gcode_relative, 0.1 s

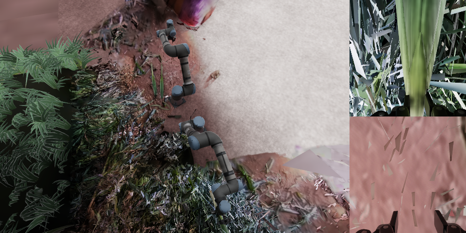R -351 -933 152, 0 1 -100, 84 -54 0, 51. L 331 946 338, 6 18 -98, 95 -32 -1, 23. Camera 555 643 1993, -20 -33 -92, -85 52 0

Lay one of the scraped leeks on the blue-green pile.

T1 G91 G1 X0.0 Y0.0 Z0.0 A0.0 B0.0 C0.0 S51.0
T2 G91 G1 X2.3 Y6.7 Z-13.2 A0.0 B0.0 C0.0 S0.5
